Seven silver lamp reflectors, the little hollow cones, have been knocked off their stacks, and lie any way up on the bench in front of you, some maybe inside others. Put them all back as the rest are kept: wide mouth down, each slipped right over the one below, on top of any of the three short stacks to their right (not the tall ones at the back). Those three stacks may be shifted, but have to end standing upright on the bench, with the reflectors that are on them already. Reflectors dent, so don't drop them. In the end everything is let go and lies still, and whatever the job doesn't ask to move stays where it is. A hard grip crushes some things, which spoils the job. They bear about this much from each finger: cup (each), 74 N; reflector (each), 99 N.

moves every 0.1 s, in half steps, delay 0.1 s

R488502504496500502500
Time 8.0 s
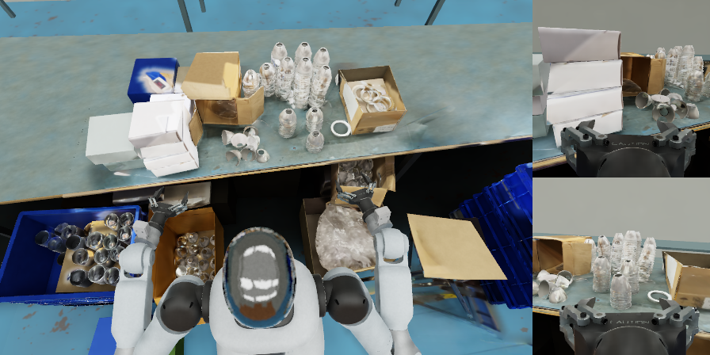C564 R566747372472523593595496530102e589759218 L405753364522528594597498478101e391749204

R477506508492500504500
R444508517483500510500e543492540
R422512524475502515500e571482566
R389518530469502517500
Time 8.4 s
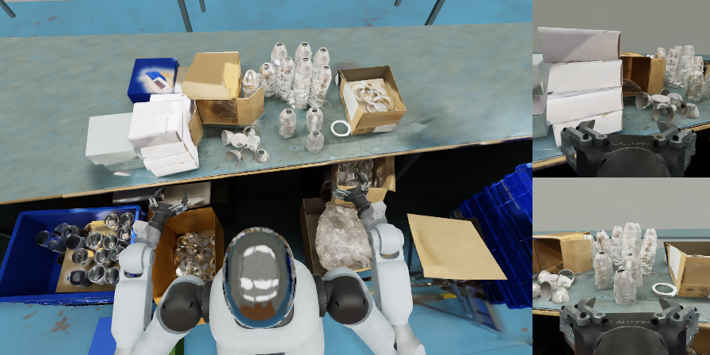C564 R558750375472532591596507527102e596757228 L405753364522528594597498478101e391749204

R373522536464504521500
R360528537458504519500e589466705
R358528540455506520500e541490735
R360528544453510519500e484518749
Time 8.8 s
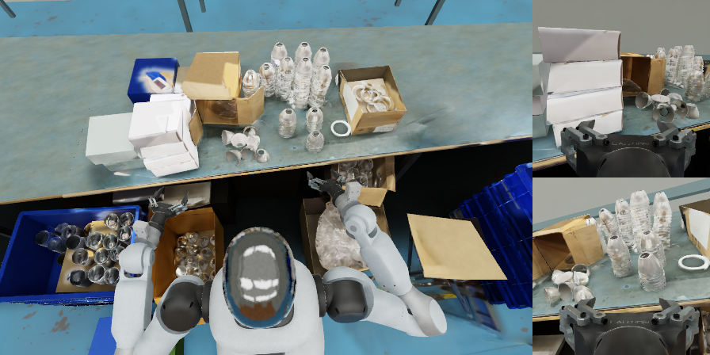C564 R534755382470551581594529516102e607754259 L405753364522528594597498478101e391749204

R361526547454512517500e430534741
R354520550457514516492e393532725
R358516550460514516492
R369522548461518514494
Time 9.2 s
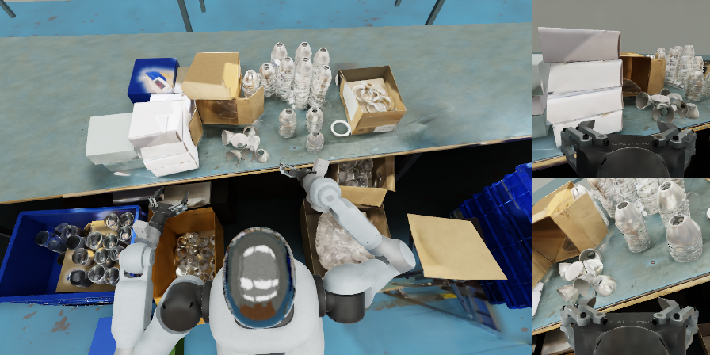C564 R508761391471571564590543494096e595755301 L405753364522528594597498478101e391749204

R373524546459520513500e436412655
R379526548457522509500e445382647
R385524554459524506500
R382526552461524504500
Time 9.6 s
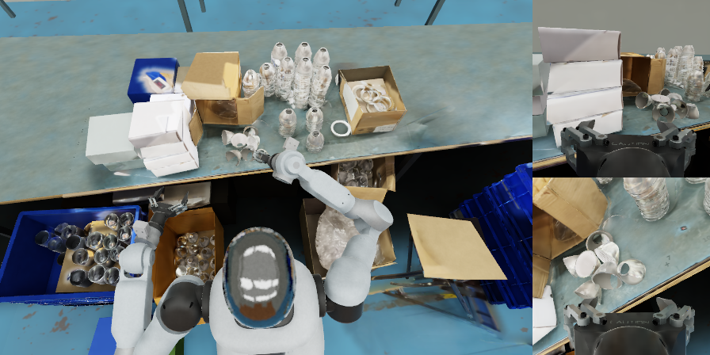C564 R481766399471585544583545467095e577743329 L405753364522528594597498478101e391749204

R384530549459526503500e380422585
R403526545464524502500e388432564
R420520542471522500500
R449516528480516498500
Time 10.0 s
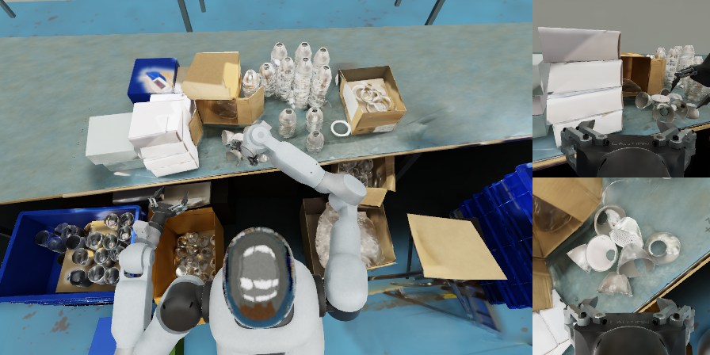C564 R459771407474593526575536444095e556731343 L405753364522528594597498478101e391749204

R467512516487510498500
R490508510493506500500e490472510
R498502503e504478508
R505498506
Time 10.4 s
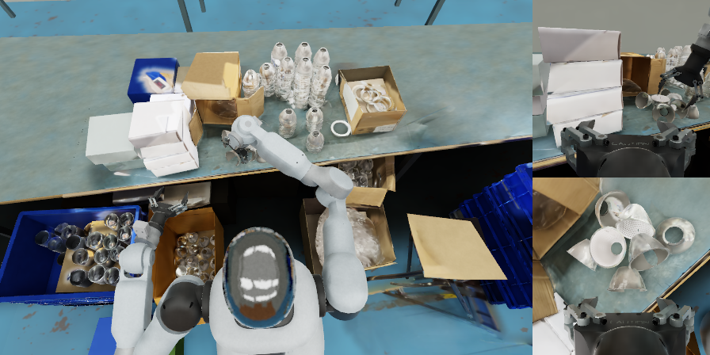C564 R455772408475595521573532439095e548726346 L405753364522528594597498478101e391749204

R503502502
hold
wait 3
R496512502
R493522503500502500500
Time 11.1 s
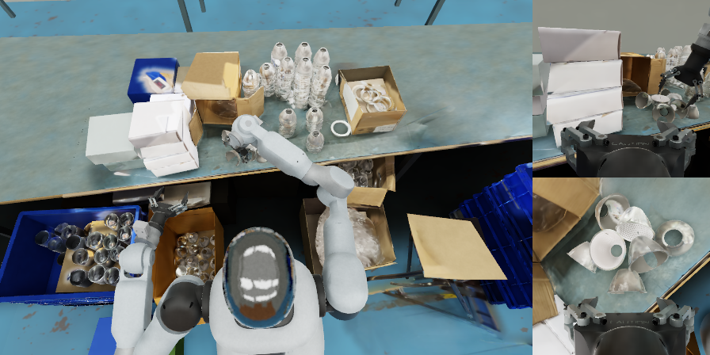C564 R455772409475595521572532439095e548726346 L405753364522528594597498478101e391749204

R488540504
R484552506499502502500e491506499
R485554507e491506499
R492548509
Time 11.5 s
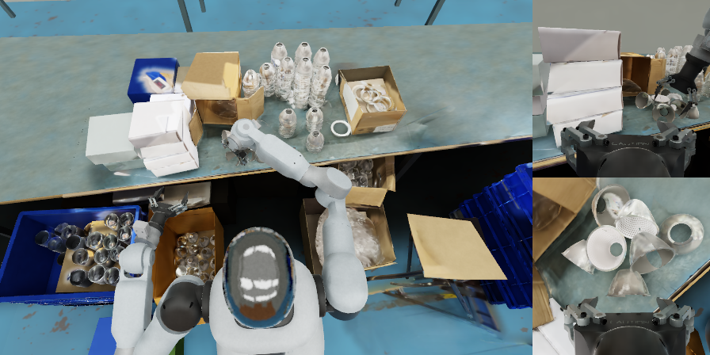C564 R453781410475595521571533438095e547728346 L405753364522528594597498478101e391749204

R491532506
R493524500
R496512499500500500463
R496506499500500500463
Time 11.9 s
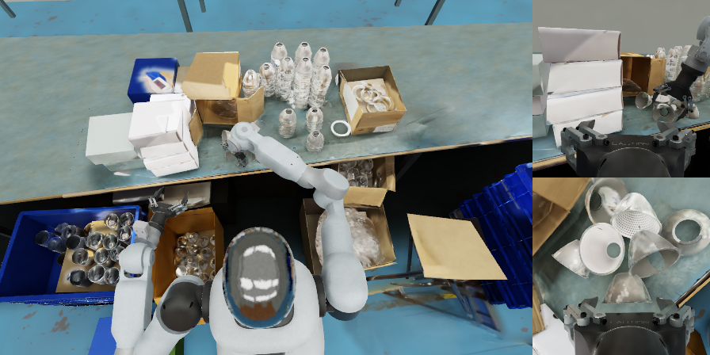C564 R452786411475595521571533438086e545729345 L405753364522528594597498478101e391749204

R498502499500500500472
R498502499500500500486
R498500499500500500486
R498500499500500500486
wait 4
R497488501
R494474501
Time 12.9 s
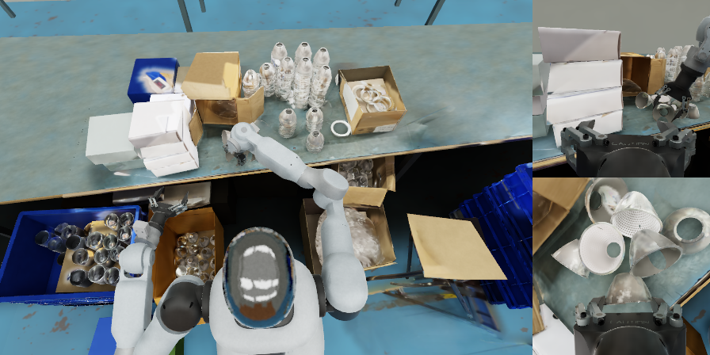C564 R451786411476595521571532437073e545728346 L405753364522528594597498478101e391749204

R495434507503496502490
R499402512508492503490
R524390519522482508490
R545396519533472513490
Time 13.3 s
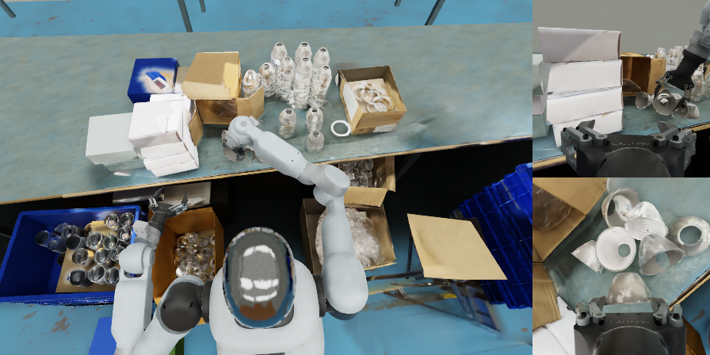C564 R451770413472592526574538445073e552725345 L405753364522528594597498478101e391749204

R580426521544464514490
R593446516554458513490
R606468508558458511490
R605470507562458509490
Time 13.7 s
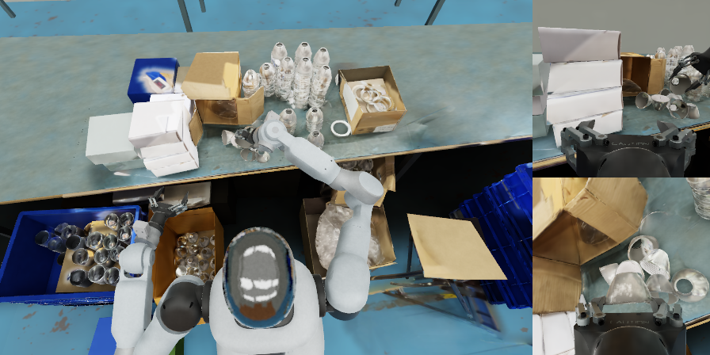C564 R470758418454575547580558485073e578727336 L405753364522528594597498478101e391749204

R606472505563460507490e642532386
R609476505563464504490e624524381
R608478506563468504490
R612480510565472504490
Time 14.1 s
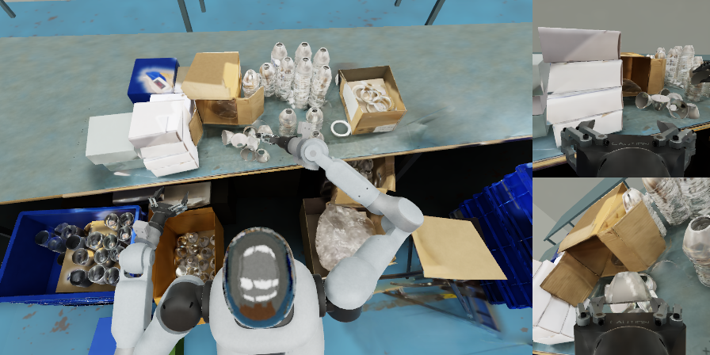C564 R491751421436545562574556536073e604730315 L405753364522528594597498478101e391749204

R616482512567476502490
R618484516568480501490
R620484520568486501490
R623488522568490501490
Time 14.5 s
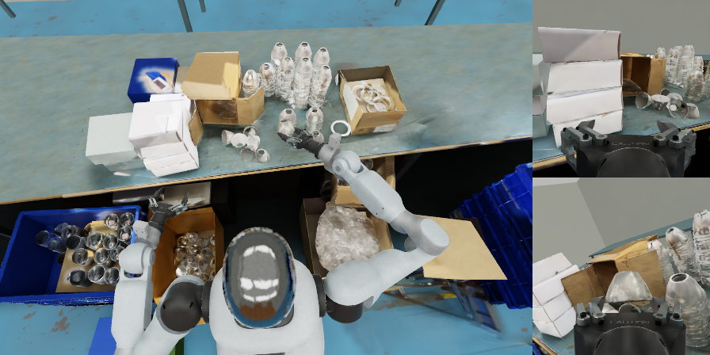C564 R513745423424510565564529571073e615730300 L405753364522528594597498478101e391749204

R618490523565494501490e493536483
R616492526562498502490e478550500
R592510525548502504490
R578534525535504502490
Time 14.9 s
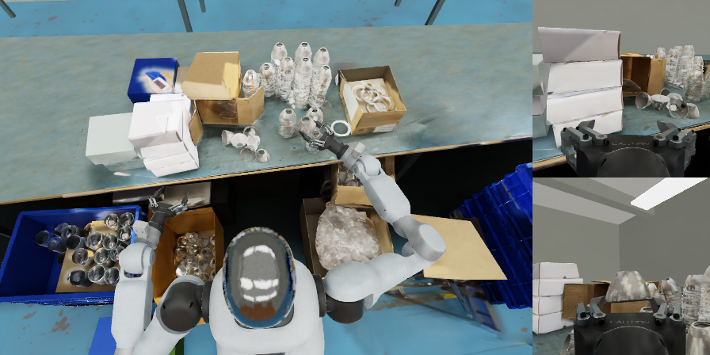C564 R533743426421480559560496580073e613736298 L405753364522528594597498478101e391749204

R549556514519502501490
R536570515507504500490
R520554509e472540505
R513536509e478534500
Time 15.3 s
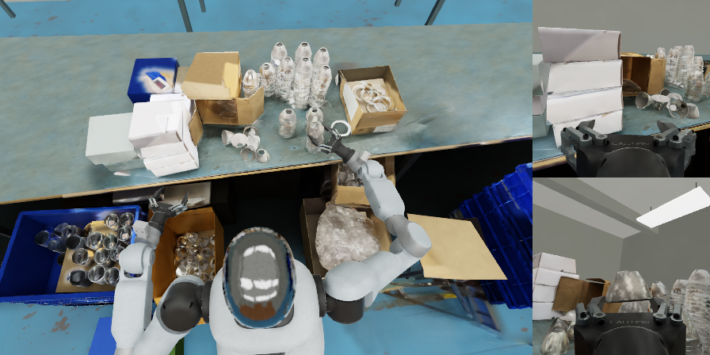C564 R539755427421475557560489579073e607744301 L405753364522528594597498478101e391749204

R511510505
R508502503
R503496502
R503496502
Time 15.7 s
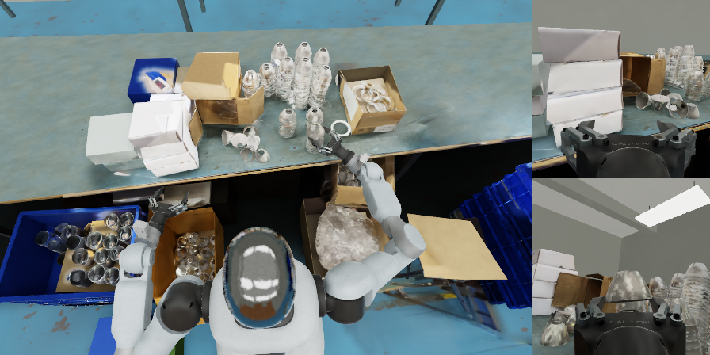C564 R540756428422475557561489578073e605747301 L405753364522528594597498478101e391749204

R503496502
R503496502
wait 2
R503508502
R504520501
R503532502
R503540502
R505538503e474530502
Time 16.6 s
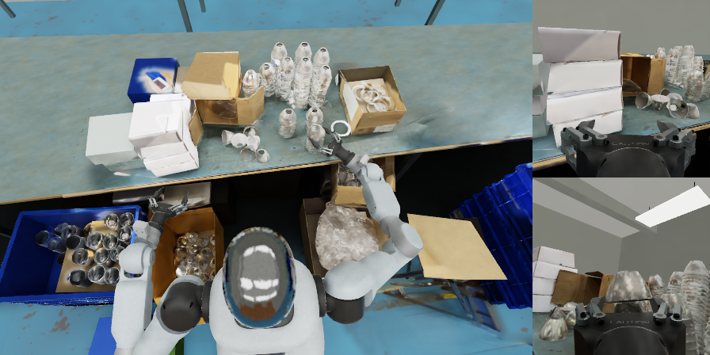C564 R541761429422474557561489578073e603749302 L405753364522528594597498478101e391749204

R505534503e474530499
R505520503
R503514502
R500508500500500500522
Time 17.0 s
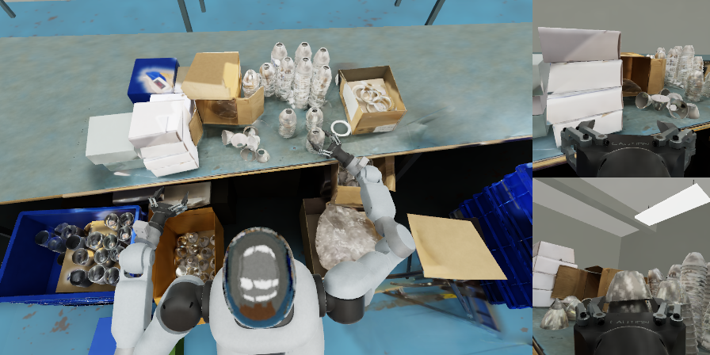C564 R542766429422475557561489578073e599752303 L405753364522528594597498478101e391749204

R497504498500500500522
R497502498500500500518
R497502498500500500505
hold
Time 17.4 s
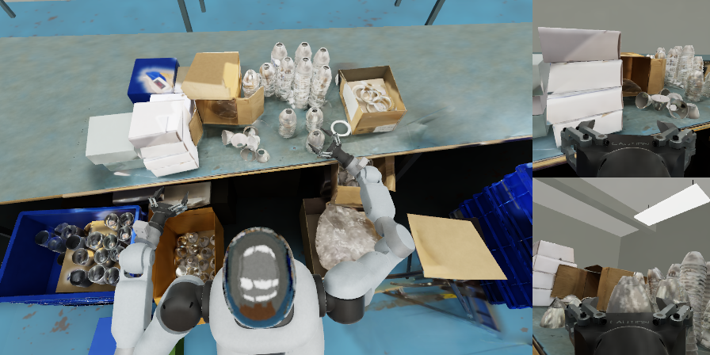C564 R541766429422475558562489578093e599752303 L405753364522528594597498478101e391749204

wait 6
R498486499
R497472498
R486440493498500496500
R475418487496502492500
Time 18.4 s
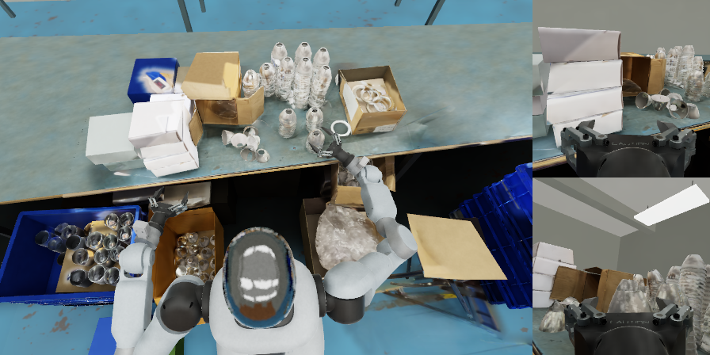C564 R541762429423477559563490577093e603750300 L405753364522528594597498478101e391749204

R456416479496504481500e552460456
R437434476496504471500e547458460
R423466474493506461500
R419494473490508452500
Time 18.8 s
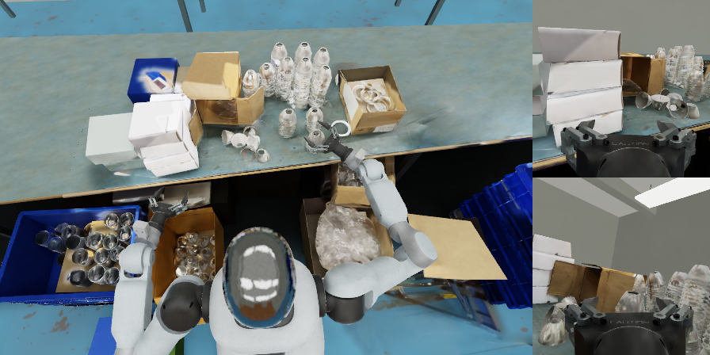C564 R533751427424496565564480574093e612741294 L405753364522528594597498478101e391749204

R413514471486504447500
R412518473486500447500
R415518478488498448460
R415518478486496447460
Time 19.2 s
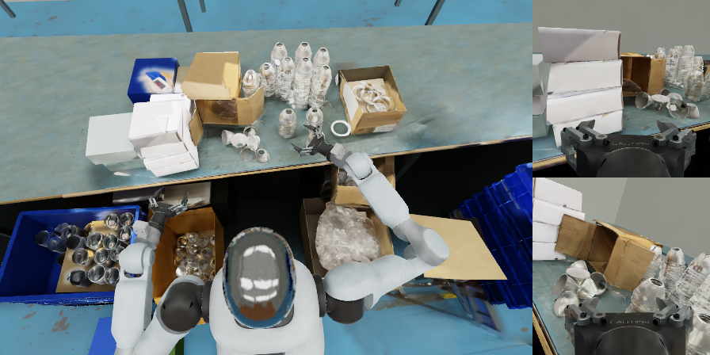C564 R518758423433534566556464575084e614733298 L405753364522528594597498478101e391749204

R414518480485492448460
R416516481482488449460e445476601
R419520483478486451466
R421518487480486452478
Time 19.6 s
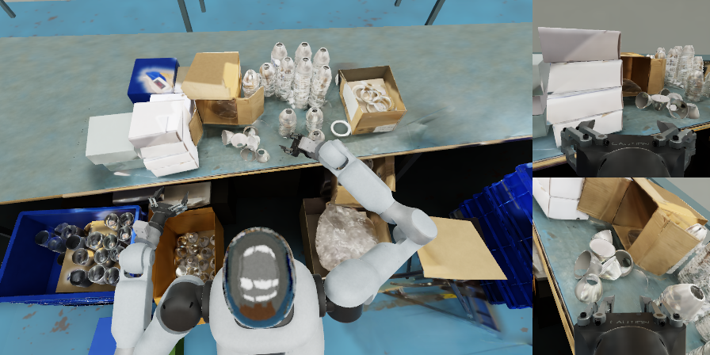C564 R501764418447565554535459584028e605722316 L405753364522528594597498478101e391749204

R444518493482486456492
R465524498483488454500e411282589
R482510509489492466500e421352557
R495498514496496481500
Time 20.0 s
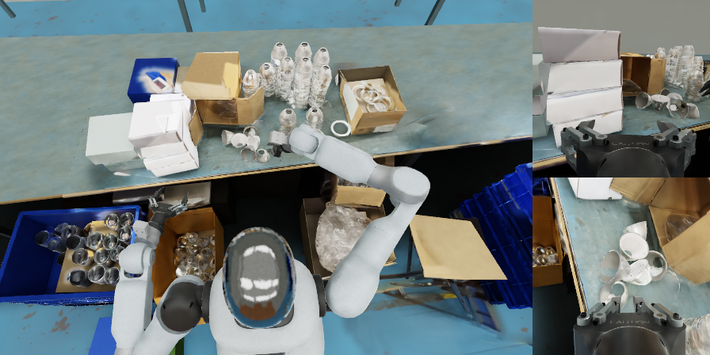C564 R490767415461583540516463591020e594694333 L405753364522528594597498478101e391749204

R504502508497500493500
Re489484505
Re494486501
R499498504
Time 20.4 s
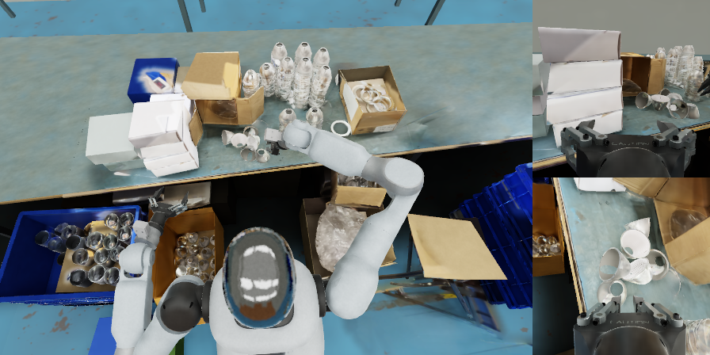C564 R491768415463584539515464592020e589687335 L405753364522528594597498478101e391749204

hold
hold
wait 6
R496512502
R491522503
